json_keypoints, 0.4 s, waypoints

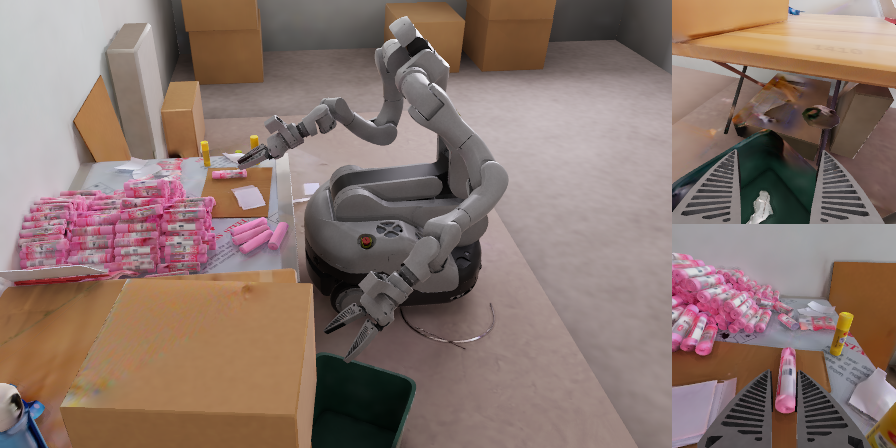R 558 -61 61, 89 6 -46, 6 -100 0, 32. L 303 763 -39, 75 28 -59, 35 -94 -1, 103. Base. Camera 430 1846 1084, -9 -82 -56, -99 11 0
{"right": {"points": [451.5, -67.4, 115.9, 556.2, -34.9, 60.8, 559.5, -86.6, 60.9]}, "left": {"points": [213.1, 728.4, 32.4, 324.8, 705.0, -39.4, 282.2, 820.1, -38.3]}, "base": [0.0, 0.0, 0.000]}

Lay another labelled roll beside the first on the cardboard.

{"right": {"points": [520.6, 49.9, 122.7, 608.7, 111.6, 63.3, 627.5, 62.8, 63.6]}, "left": {"points": [213.0, 728.6, 32.1, 324.9, 704.2, -39.8, 281.8, 821.2, -38.5]}, "base": [-0.2, 0.1, 0.001]}
